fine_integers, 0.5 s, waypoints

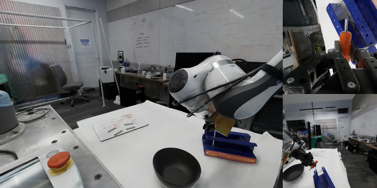R 491 -55 169, -13 -77 -62, 9 62 -78, 21. Camera 319 519 472, 72 -61 -32, -65 -76 -2
49116,-5469,16876,-2175,-27517,13257,2078

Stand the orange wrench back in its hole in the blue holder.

48834,-5311,14990,-2322,-27525,13334,4
